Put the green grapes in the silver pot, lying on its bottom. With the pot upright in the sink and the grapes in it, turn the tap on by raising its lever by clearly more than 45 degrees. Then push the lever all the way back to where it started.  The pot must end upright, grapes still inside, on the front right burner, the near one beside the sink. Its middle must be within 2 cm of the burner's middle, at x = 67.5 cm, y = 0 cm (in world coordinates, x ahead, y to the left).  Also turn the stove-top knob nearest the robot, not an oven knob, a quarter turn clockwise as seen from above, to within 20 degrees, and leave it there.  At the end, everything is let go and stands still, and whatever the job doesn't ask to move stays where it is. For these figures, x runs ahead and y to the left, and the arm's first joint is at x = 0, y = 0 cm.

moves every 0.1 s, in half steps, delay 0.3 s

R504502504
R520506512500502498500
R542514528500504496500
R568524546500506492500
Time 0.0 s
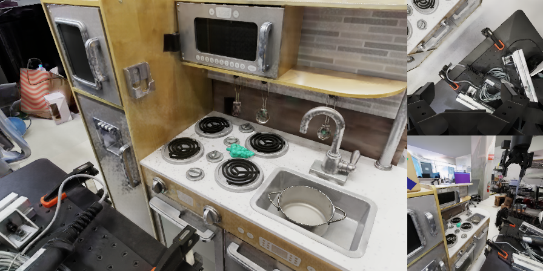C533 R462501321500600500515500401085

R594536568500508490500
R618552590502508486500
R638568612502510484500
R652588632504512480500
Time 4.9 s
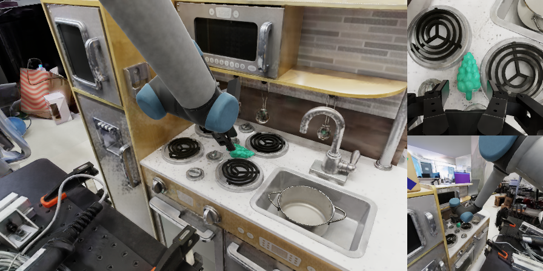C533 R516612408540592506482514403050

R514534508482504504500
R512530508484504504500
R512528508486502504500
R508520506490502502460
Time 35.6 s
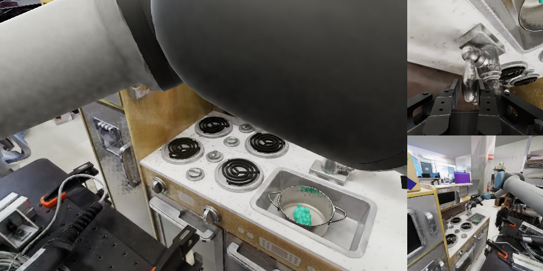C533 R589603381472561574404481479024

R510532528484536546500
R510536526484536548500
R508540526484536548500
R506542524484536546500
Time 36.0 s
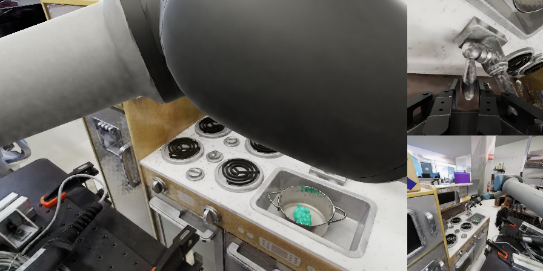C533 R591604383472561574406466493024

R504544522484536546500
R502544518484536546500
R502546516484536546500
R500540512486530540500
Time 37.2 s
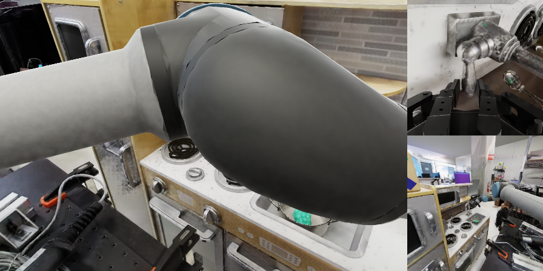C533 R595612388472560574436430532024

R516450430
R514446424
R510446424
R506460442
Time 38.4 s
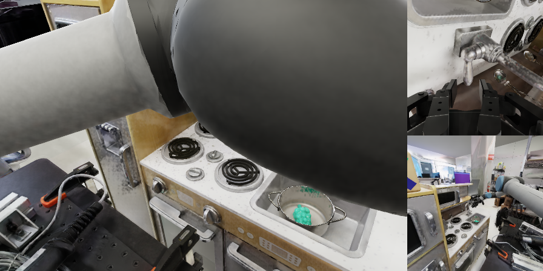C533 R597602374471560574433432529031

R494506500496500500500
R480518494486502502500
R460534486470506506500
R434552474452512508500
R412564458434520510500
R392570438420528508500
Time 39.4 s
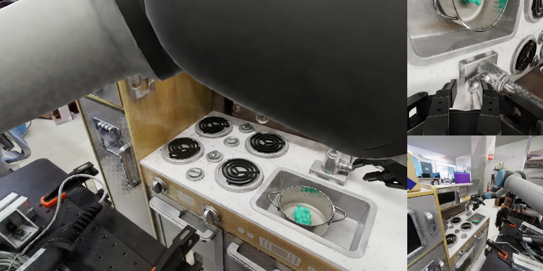C533 R587610368473577558439440551031

R384508388426556478500
R402496400438548476500
R426490424456538480500
R450490450472524486500
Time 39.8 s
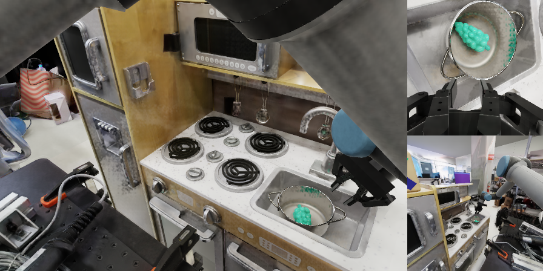C533 R571616356484594529451467581031

R472494472484514492500
R486496488492508496500
R494498496
hold
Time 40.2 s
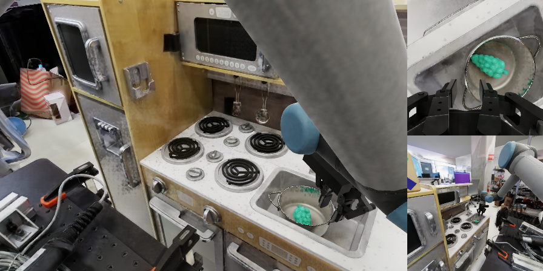C533 R561616345495599510464489593031

hold
hold
hold
hold
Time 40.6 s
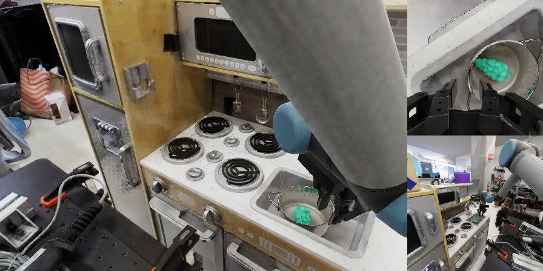C533 R560615344497600507467492594031

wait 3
R500512500500500500492
R498524500500502500492
R498536500500502500492
R496540500
R496546500500502500495
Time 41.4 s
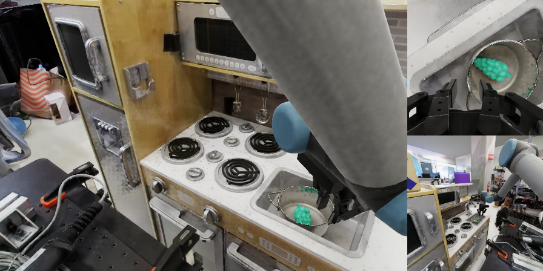C533 R560615344497600507467492594031

R496550502
R496554502
R496550502
R498546502
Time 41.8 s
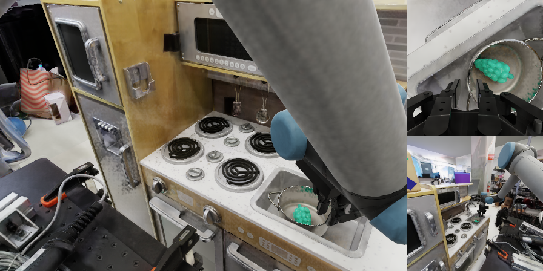C533 R560619344497600507468492594022

R498540502
R498530500500502502478
R498522500500502502478
R498516500500500502478
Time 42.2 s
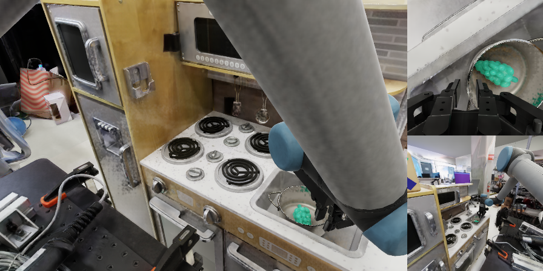C533 R560624345498600508468492594022

R498512500
R498510500500500500486
R496510498500500500494
R496508498500500500494
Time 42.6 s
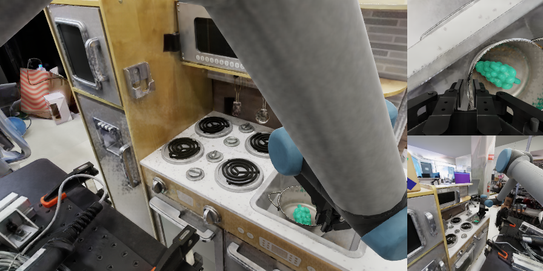C533 R560626345498600508468492594011

R494508498500500502494
R494508498
R494508498
R494508498
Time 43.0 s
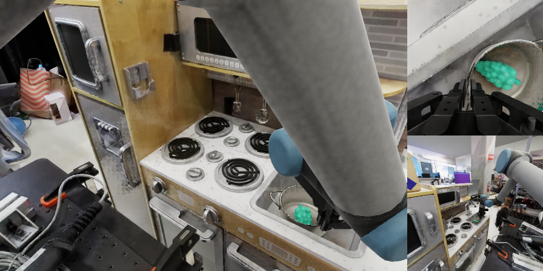C533 R560626345498600508468492594007

R494508498
R492486496
R492464496
R492432496
R496402498
R490384504
R482374512
R468382522
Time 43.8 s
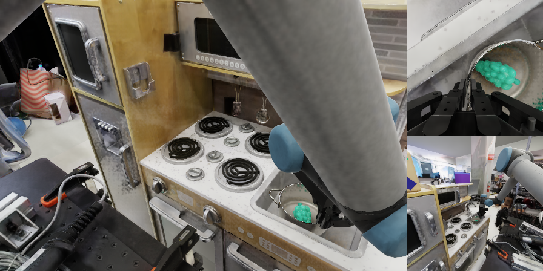C533 R560625345497600508468492594007

R458392530
R462420526
R472446520
R482466512
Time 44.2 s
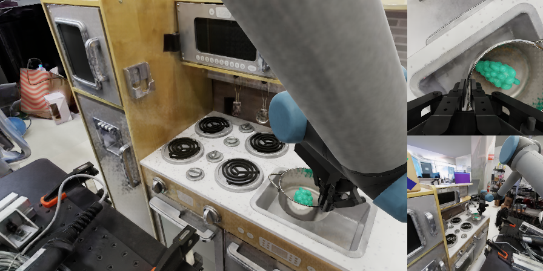C533 R558610346497600508468492594007

R490480506
R494488502
R496490500
R498492500
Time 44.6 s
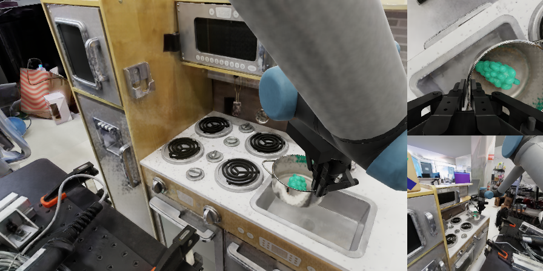C533 R555603349497600508468492594007

R498496500
hold
hold
hold
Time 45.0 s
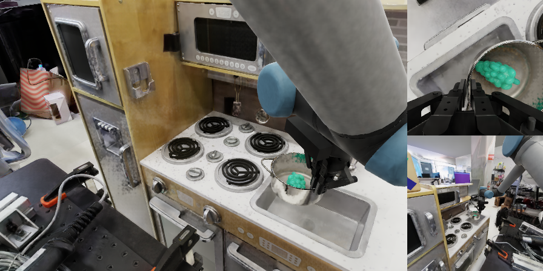C533 R554602349497600508468492594007

hold
R496502504500502500494
R482502516498510500494
R462502532498520498494
R436502550498532498494
R412500566498542498494
R388500578498552498494
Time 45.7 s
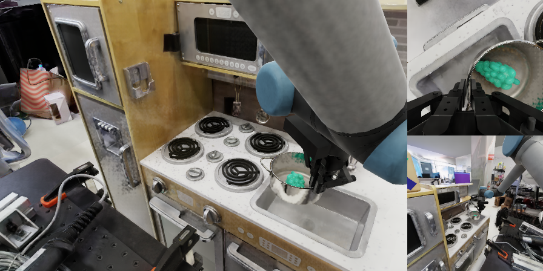C533 R553602350497600508469492595007

R370500584500560500494
R360500586500564500494
R356498582500564500494
R358498574500562498494
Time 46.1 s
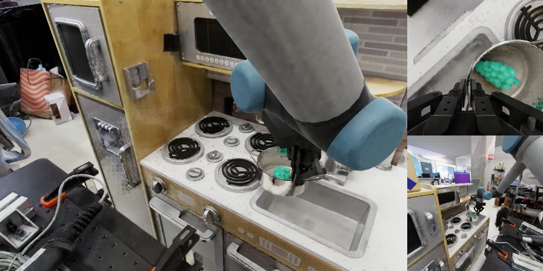C533 R543602357498600507485493599007

R370498562500558498494
R390498550502548498494
R416498536502536498494
R446498522502524500494
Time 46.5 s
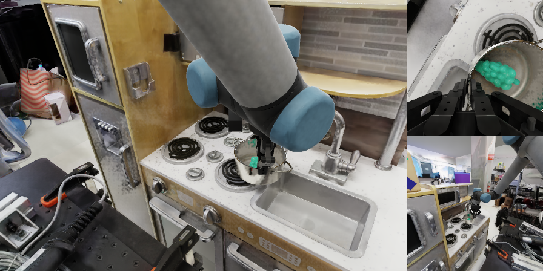C533 R526602367500600507511493599007

R470498512500514500494
R486498506500508500494
R494500502
hold
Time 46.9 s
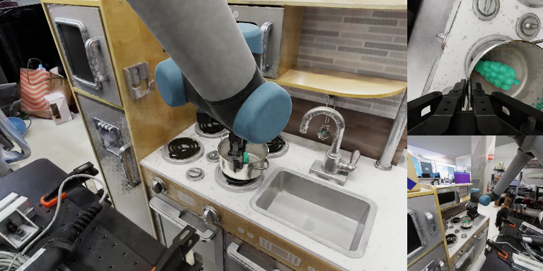C533 R515602372502600508528492596007

hold
hold
hold
R502510500
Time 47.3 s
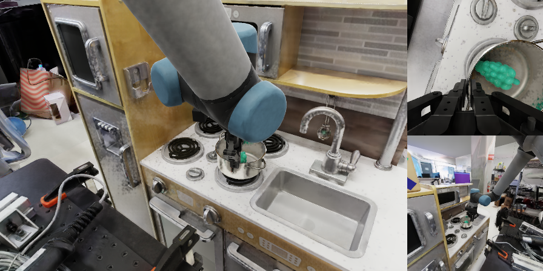C533 R513602372502600507530492595007

R502522500
R500526500
R500528500
R500524500
R500518500
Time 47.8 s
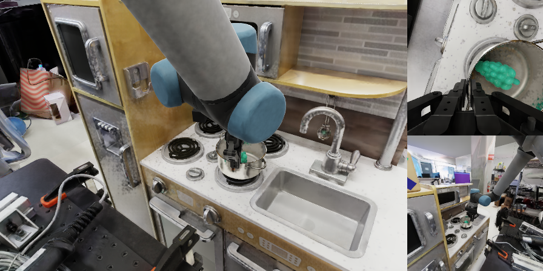C533 R514602372502600508530492595007

R500512500500500500518
R500510500500500500518
R500508500500500500518
R498506500500498500518
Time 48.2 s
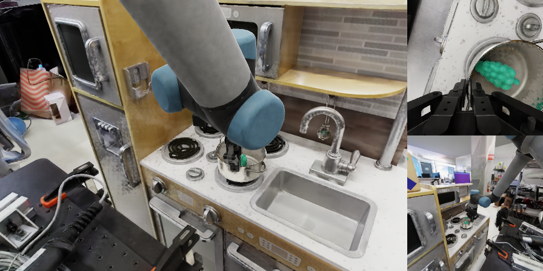C533 R514604372502600508530492595007

R498506500500498502514
hold
hold
hold
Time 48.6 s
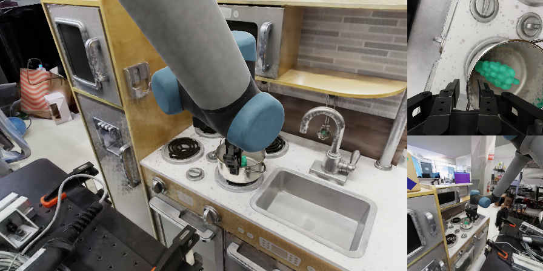C533 R514605372503600508530492595024

hold
hold
hold
hold
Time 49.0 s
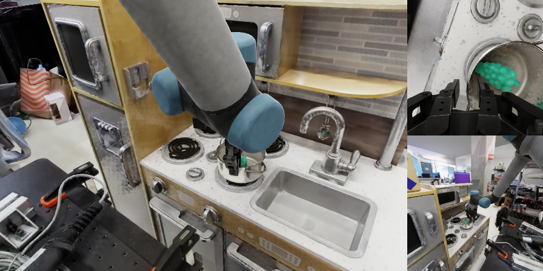C533 R514606372502600508529492595024

R500472498
R498444496500502498500
R472416514498506496500
R446394532496510494500
R428394544496512492500
R420398550496512492500
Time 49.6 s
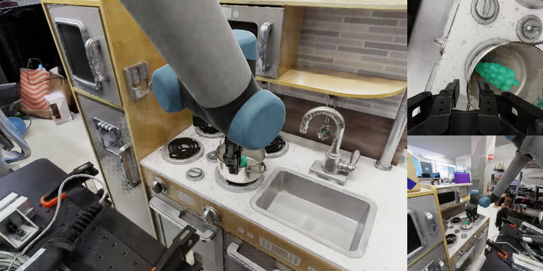C533 R513605372502600508529492595024

R436424540496508492500
R456450526498506494500
R474470514
R486484508
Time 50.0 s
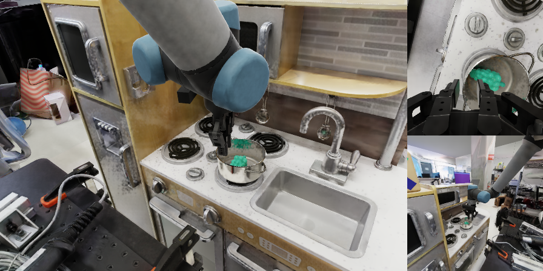C533 R507592377504600506534493594024

R492490504
R494494502
R496496500
R498498500
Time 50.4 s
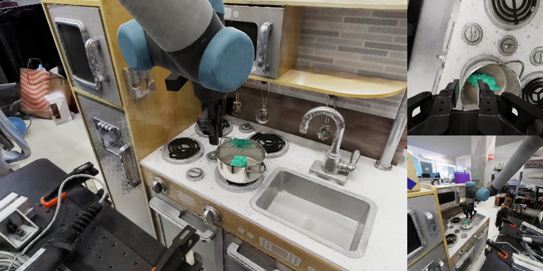C533 R503587379506600505535493593024

hold
hold
hold
hold
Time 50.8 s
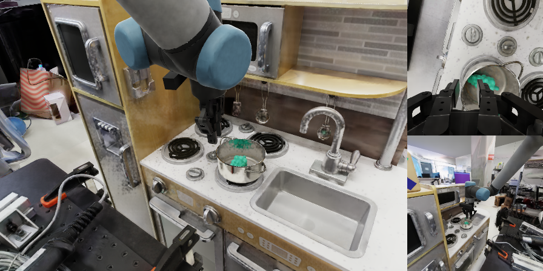C533 R502587379507600505535493593024

R492514508498502500500
R470546524496508496500
R438588544492516492500
R410624560492522486500
R394640564492526484500
R404626554494524486500
R428592536496516490500
R454560522496510494500
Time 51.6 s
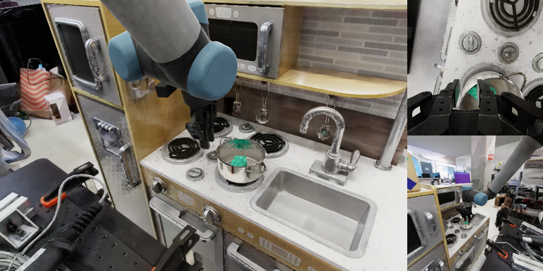C533 R496595384510599502540494591024

R476534510498506496500
R488520504
R494512502
R498510502
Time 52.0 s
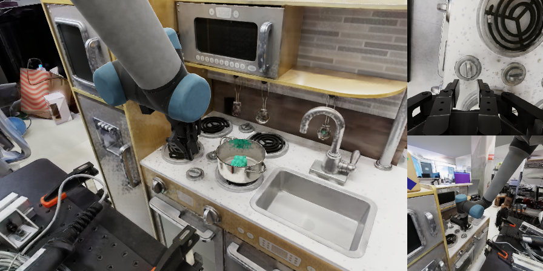C533 R487606389515599499547493588024

R498508500
R500504500
hold
hold
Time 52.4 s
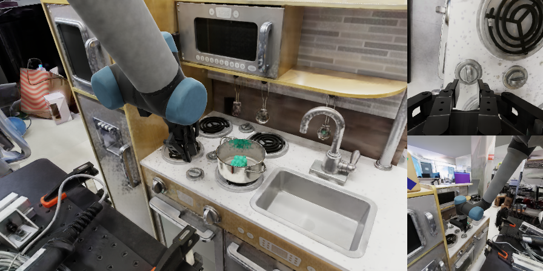C533 R485608389516599499548493588024

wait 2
R502510500
R504522500
R506532500
R506540500
R508546498
